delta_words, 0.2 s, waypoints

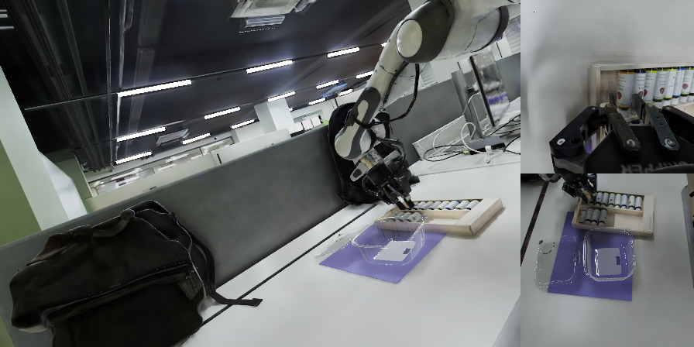R 410 333 905, 23 92 -31, 44 -39 -81, 29. Camera 362, -2 5 100, 93 37 0

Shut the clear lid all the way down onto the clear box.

R left 14 up 42 away 8 cw 1 tipright 1 open 4
